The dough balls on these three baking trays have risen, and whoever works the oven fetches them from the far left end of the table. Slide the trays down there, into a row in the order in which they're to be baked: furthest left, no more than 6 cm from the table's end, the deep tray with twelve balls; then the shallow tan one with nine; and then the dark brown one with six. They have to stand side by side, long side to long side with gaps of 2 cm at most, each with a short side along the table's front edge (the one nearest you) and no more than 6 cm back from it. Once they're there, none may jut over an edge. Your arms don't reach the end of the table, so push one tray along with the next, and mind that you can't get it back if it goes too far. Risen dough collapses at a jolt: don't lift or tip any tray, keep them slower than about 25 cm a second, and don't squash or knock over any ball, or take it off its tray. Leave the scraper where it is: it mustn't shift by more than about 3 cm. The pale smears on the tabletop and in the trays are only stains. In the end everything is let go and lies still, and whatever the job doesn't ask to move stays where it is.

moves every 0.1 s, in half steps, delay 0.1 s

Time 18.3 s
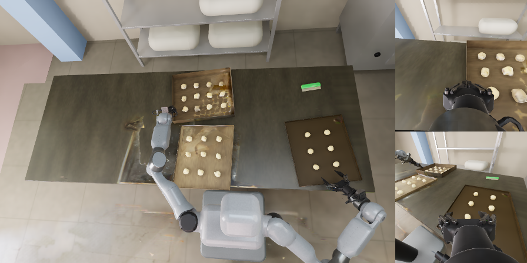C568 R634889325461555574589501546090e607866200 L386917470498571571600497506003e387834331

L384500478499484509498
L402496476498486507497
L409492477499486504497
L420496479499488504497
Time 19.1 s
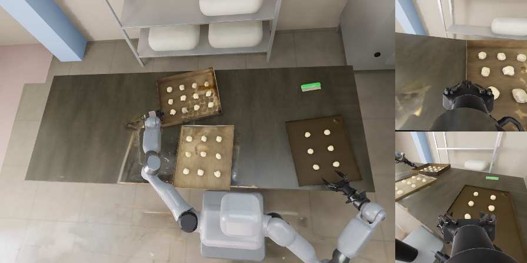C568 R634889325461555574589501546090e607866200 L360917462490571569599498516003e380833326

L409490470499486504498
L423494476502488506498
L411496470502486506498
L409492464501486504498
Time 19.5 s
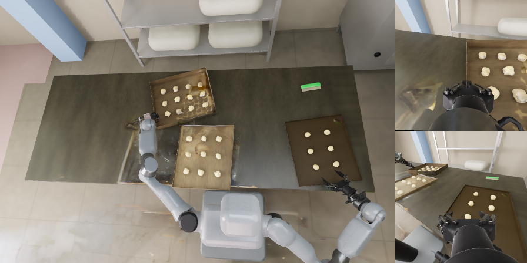C568 R634889325461555574589501546090e607866200 L351917458486571569598499521004e377833323

L423492470499488504498
L416494468499486504498
L413496465501486504498
L423498470501486504498
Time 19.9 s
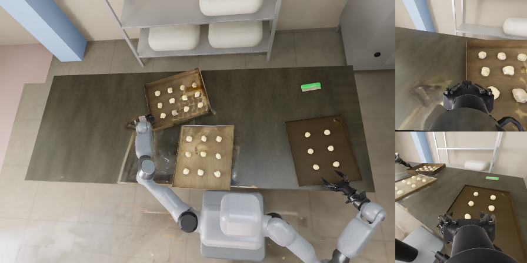C568 R634889325461555574589501546090e607866200 L342917454483571568597498525003e374833320

L415502462500486506498
L404504457500484506498
L412502461499484504498
L407504452497484505498
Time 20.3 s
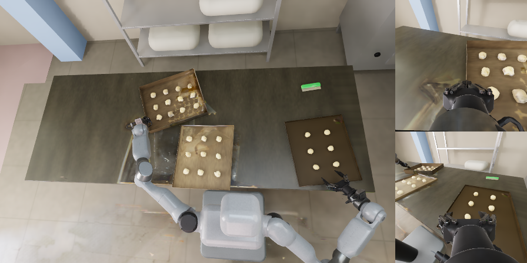C568 R634889325461555574589501546090e607866200 L333917450481571568596498530004e371833317

L408504447497484505497
L423502457497488505497
L418504453497486505497
L412504448497486505497
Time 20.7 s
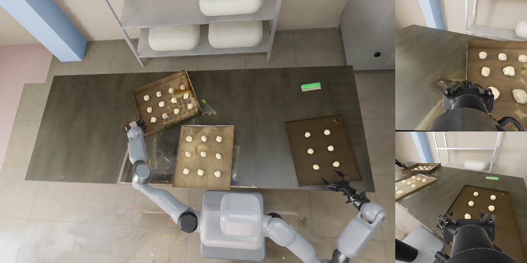C568 R634889325461555574589501546090e607866200 L323917444477571567594498535004e368833313

L424502453497486505498e488492483
L417500449497486505497
L412498442498486507497
L426496452497488505497
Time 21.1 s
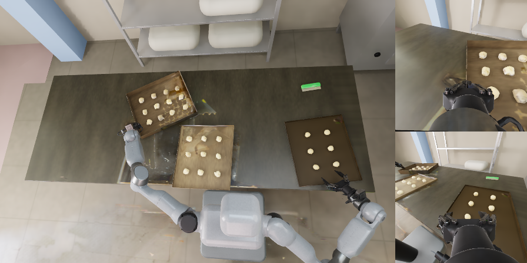C568 R634889325461555574589501546090e607866200 L315917438474571566592498539004e366832311

L421500450497486505498
L419496448499486504497
L429496453499488504497
L422494447497486505498
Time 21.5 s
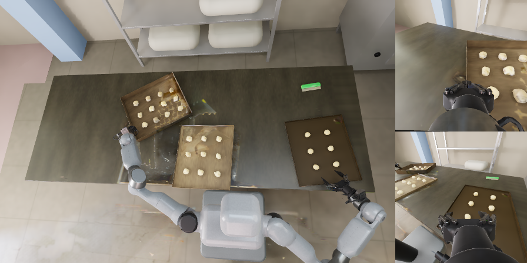C568 R634889325461555574589501546090e607866200 L306917431471571564590498543004e363832307

L419494444497486505497
L430498453499488504498
L425500448499486504498
L421498441499486504498
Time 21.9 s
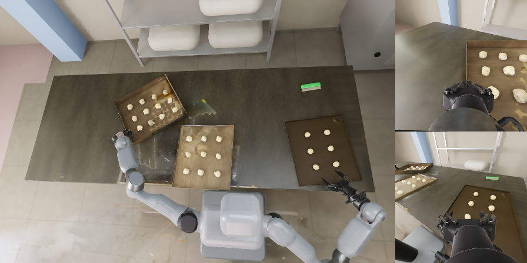C568 R634889325461555574589501546090e607866200 L298917425468571562588498547004e361832303

L429500449499488504498
L422500441497486505498
L421502437497486505497
L432504446497488505498
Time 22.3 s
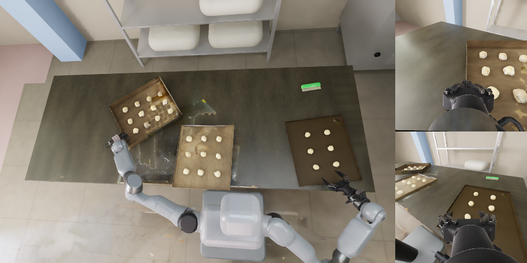C568 R634889325461555574589501546090e607866200 L290917418465571562586498551004e359833300

L426506438497486505498
L421504429497484505497
L431502436495486504498
L427502429495486504497
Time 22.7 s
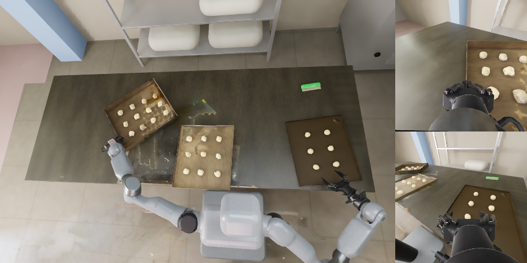C568 R634889325461555574589501546090e607866200 L282917411462570560583498555004e357833296

L428498426497486505497
L438502438497488505497
L437500434497486505498
L437502428497484503497
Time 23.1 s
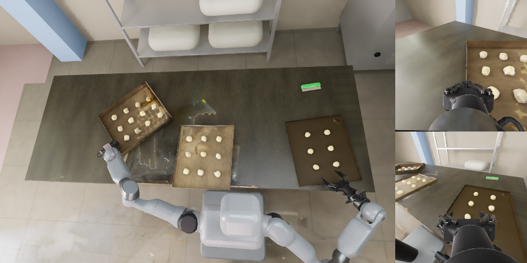C568 R634889325461555574589501546090e607866200 L274917403459571558581499559004e355834291

L445506438497486503498
L444508430497484505498
L445510419497484503497
L442512403497480503497
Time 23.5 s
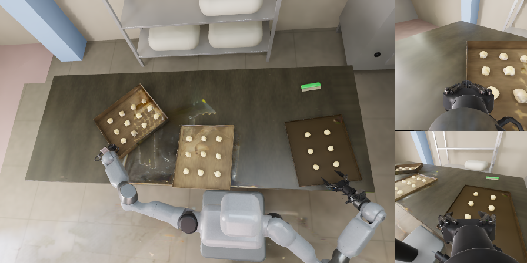C568 R634889325461555574589501546090e607866200 L268916395456570556577498563004e353834285

L444510396495478504498
L460512399494480502497
L470514405496480501497
L482514411498478501497
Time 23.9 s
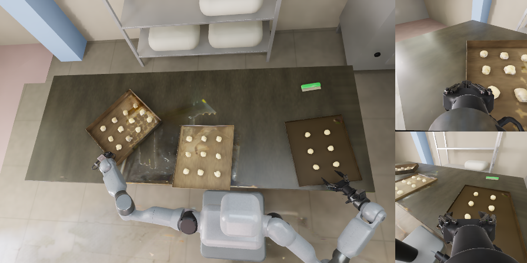C568 R634889325461555574589501546090e607866200 L262917380449570550570500571004e350838272

L491508411498478501498
L501508411497478499498
L507508416497478499498
L518506423498478501498
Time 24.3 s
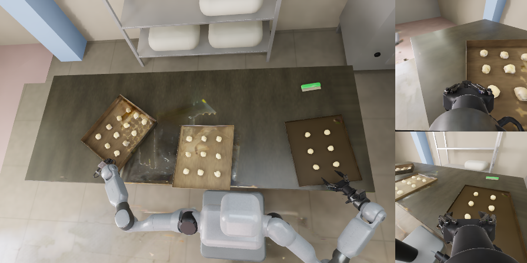C568 R634889325461555574589501546090e607866200 L262917365443570543560500580003e349847256

L523506426498478501498
L528508428498476501498
L532508429498476501498
L540510433498476501498
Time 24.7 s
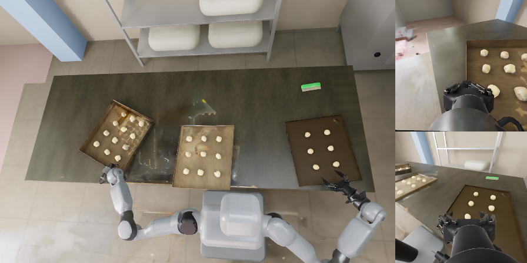C568 R634889325461555574589501546090e607866200 L268917353437570534548500588003e352856245

L543512436497476499498e512512458
L548510441497476499498e510506465
L552512439496476499498
L556516445497474499497
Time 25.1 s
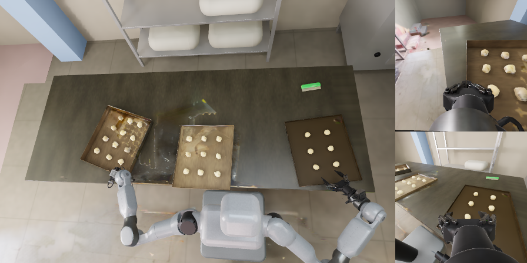C568 R634889325461555574589501546090e607866200 L278917343433570525534499594004e354859238

L554518451497476499497
L537516463496486499497
L531518467496488499497
L531518467495484497497
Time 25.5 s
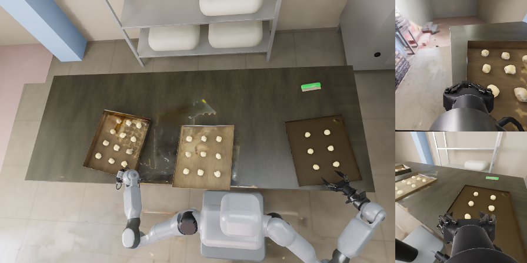C568 R634889325461555574589501546090e607866200 L287917337430569517522499597004e355861235

L530520469495486497497e496486501
L521516472495490497497e496482499
L519516473495492497497
L516514472495490497497
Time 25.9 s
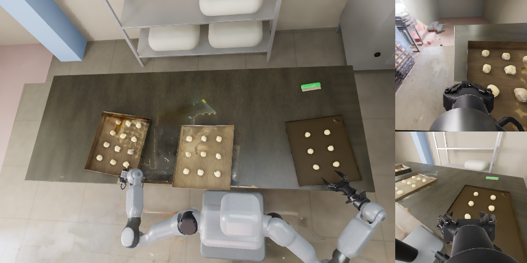C568 R634889325461555574589501546090e607866200 L292917336429569513516498599004e355859236

L514516472495492497497
L511516475495492497497
L511514475495492497497e494480502
L511512475495492497497e494476502
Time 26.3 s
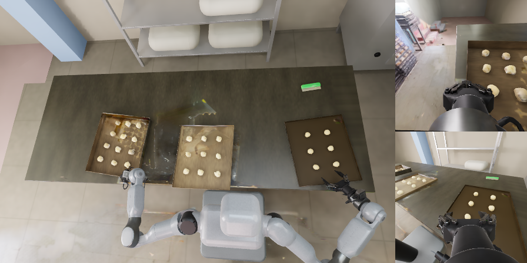C568 R634889325461555574589501546090e607866200 L294917335429569511513498599004e354859236

L511510474495492497497
L509510474495492497497
L503510476495494497497
L497512478496494499497
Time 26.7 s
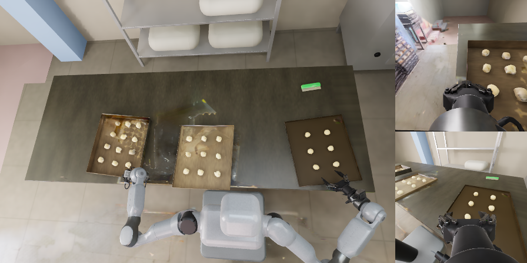C568 R634889325461555574589501546090e607866200 L297917334429570509511499599004e353856237

L497512478496496499497
L497512478496496499497
L500500500500500500497
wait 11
L499502498500500500516
L499502498500500500516
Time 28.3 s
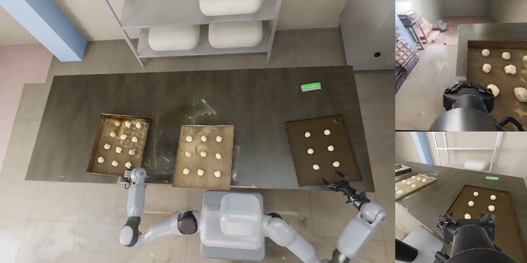C568 R634889325461555574589501546090e607866200 L297917334429570509511499599005e353856237

L499500496500500500513
hold
hold
hold
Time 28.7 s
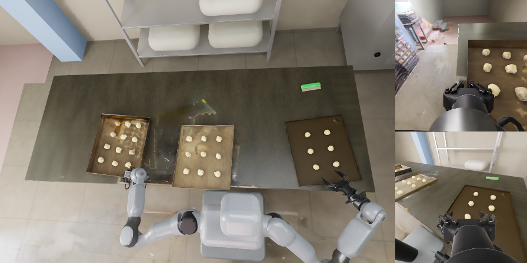C568 R634889325461555574589501546090e607866200 L297918334429570509511499599019e354856237

hold
R504502505500500500493 L500486500498500501500
R510504512501502497493 L500472500494500500500
R520510523501504497490e513468502 L506456506
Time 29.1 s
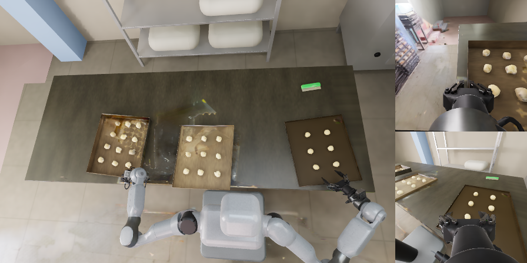C568 R634889325462555574589501545087e607865200 L297916333429570508511501599019e354856237

R527514531500506500493e521456508 L511446513501504502500
R535526539496506501490 L539454530503516501500e499482496
R541528550498508501493 L564466543502526499500e497476497
R550528564500510500490 L593474561500536500500
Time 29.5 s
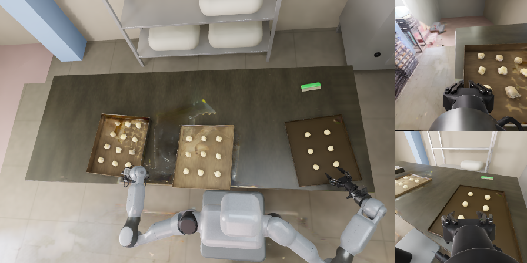C568 R641892332466555576591500541076e611860204 L302907337429570512518501598019e353854237

R557528572501510502493e540480554 L610478570500542500500
R560528576501510502490e543476562 L622484575499544498500
R559534574498510501493 L624488572499542498500
R558532576498510501490 L627492571500542500505
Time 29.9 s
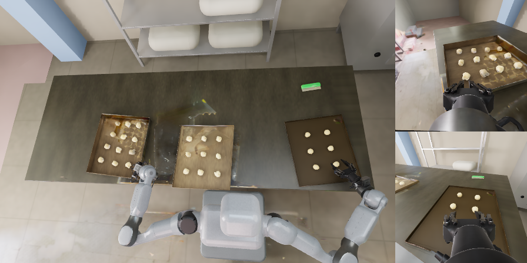C568 R653898346472554579594501533065e618858214 L324902352436570532545501589019e352852240

R558528578500512500493 L628498566498542501505e489470537
R560526577500512500490 L629500562498542501505e489468543
R560528576500510500493 L628498560500540500500
R563524579499510498490 L631500555499540498500
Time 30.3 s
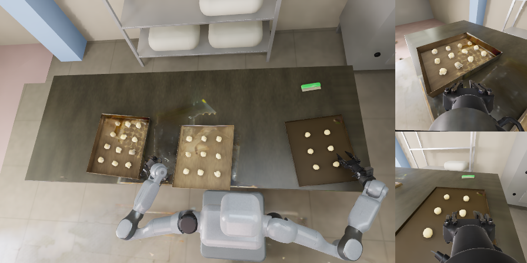C568 R665904361479553582597501525054e625854228 L350901367448570549569501572024e350847248

R563524579497512499493 L632502553498538501500
R562520577497512499490 L632504546498536501500
R562522575497512497492 L637504542497536499500
R559524567497510497490 L637504534497534499500
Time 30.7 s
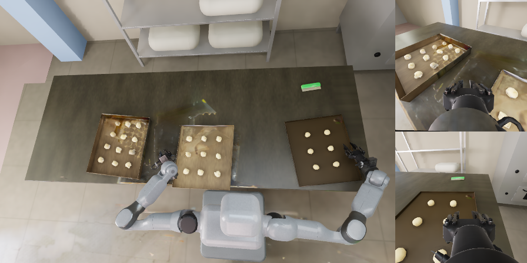C568 R678907377486552584599502515043e629845247 L378900378463570561586501551024e349842262

R550530558494508495493 L638504532498534501500
R538538540492504496491 L638506523498532501500
R525540532495502497494 L638506519498530501500
R517540514494502495500 L640508510498528501505
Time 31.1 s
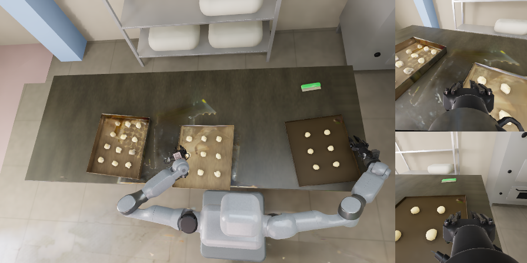C568 R687910388491551585600502509032e629837267 L407900385479570568596501529024e352837280

R506534505 L640506506498526501505
R503514503 L640506500498524501500
R501504502 L639504496500524500500
L639506487500522500500
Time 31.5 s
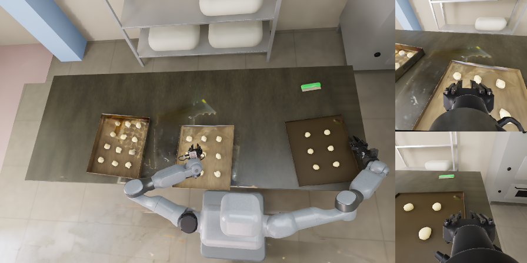C568 R689916389492554584600501509030e628838274 L437901387491570570599501511029e361831302

L637508484497520499500
L640512479497518499500e596468604
L634514479500516500500e610464602
L629524476501516502500
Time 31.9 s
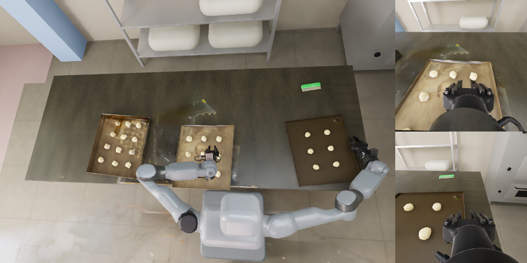C568 R689915389492553584600500509030e628838274 L467902383502571570600500497029e378827323

L624532475499512503500
L603540476499508503500e615492564
L584542482500508500500e603486547
L543540491
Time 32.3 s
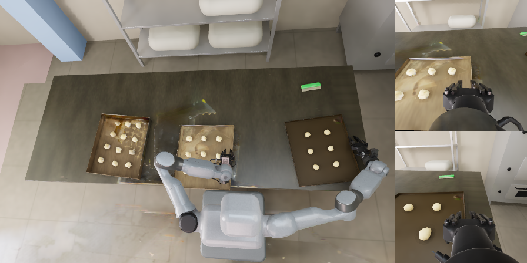C568 R689915389492553584600500509030e628838274 L491909377508571570599500489029e400825338

L518534496
L504522499e523490505
L500510500e513484502
L497500503
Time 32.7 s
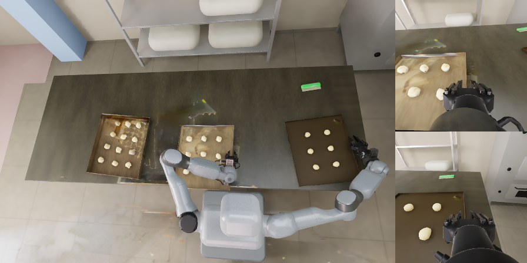C568 R689915390492553584600500509030e628838274 L495914376509571570599500487029e408825341

L496502501
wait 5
R498508501 L500508500
R498514501 L500516500
R498526501 L502530499e523492505
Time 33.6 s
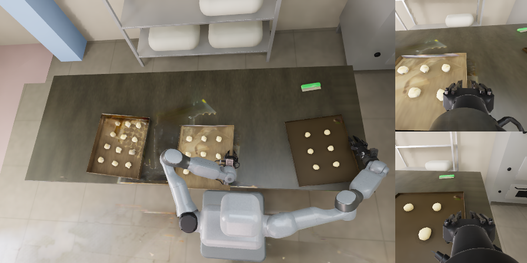C568 R689916390492553584600500509030e628838274 L495915377508571570599501488029e409824341

R498536501 L504538499498500501500e530492507
R497542499 L500538500
R497544497 L498540501
R499536496 L499534498
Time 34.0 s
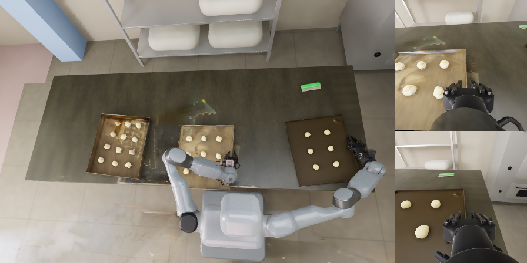C568 R688922390492553585600500509030e627841277 L495922377508571570599501488029e413824342

R499528496 L499524498
R500514500499500503469 L502512499500500500471
R499510498498500501469 L501508497498500501471
R501510496497500499481 L500506494498500501482
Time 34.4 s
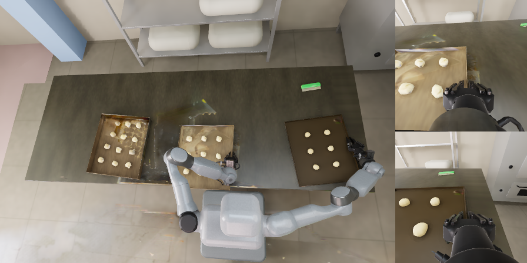C568 R688925390492553585600501509011e626843279 L495925377508571570599500488011e414826343

R498508494 L499504496e507494502
R498508494 L499504496
R498508494 L499504496
R499506496 L499504496
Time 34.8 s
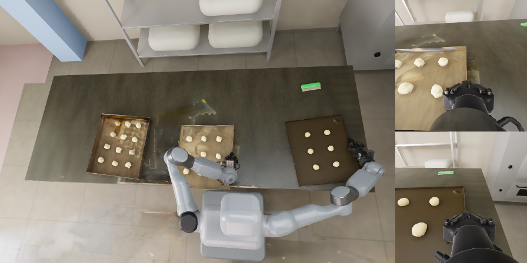C568 R688925390492553585600501509003e626843279 L496925377508571570599500488003e414826343

R499506496 L499504496
R499506496 L499504496
R499506496 L499504496
R499506496 L499504496
R499506496 L499504496
R499506496 L499504496
R499506496 L499504496
R494506495 L493504498
R491504497 L489502499
R477504499 L475502506
R467504502 L461502510
R449502506 L447502517
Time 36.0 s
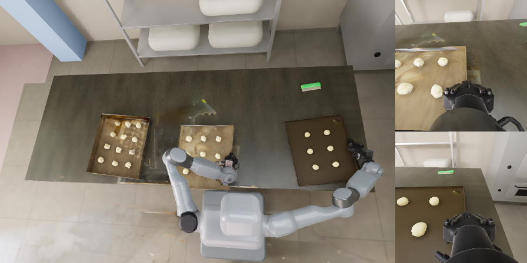C568 R688925390494553584600499508003e627841276 L494925377509571569599500487003e412825342

R439502507 L442500521499496503498
R427500507499496504498 L433498526499494503498
R424504505499496504498 L429496527
R418506507 L427500527
